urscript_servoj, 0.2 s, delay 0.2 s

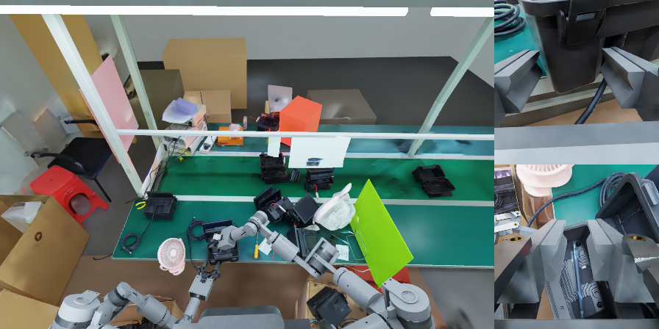R joints 152 -100 -119 -50 39 68 -32, 482 150 167, 22 55 -81, 97 -20 13, 18. L joints 57 79 26 -71 41 84 -137, 440 162 32, 91 -27 -32, -28 -96 0, 53. Camera -114 -7 1389, 69 -2 -73, -4 -100 0
servoj([2.6520, -1.7462, -2.0752, -0.8742, 0.6810, 1.1892, -0.5502]) # right
rq_move(192) # right
servoj([0.9927, 1.3837, 0.4500, -1.2421, 0.7208, 1.4720, -2.3914]) # left
rq_move(71) # left

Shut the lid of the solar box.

servoj([2.6157, -1.7153, -2.0589, -1.0031, 0.6330, 1.2374, -0.4400]) # right
rq_move(191) # right
rq_move(97) # left
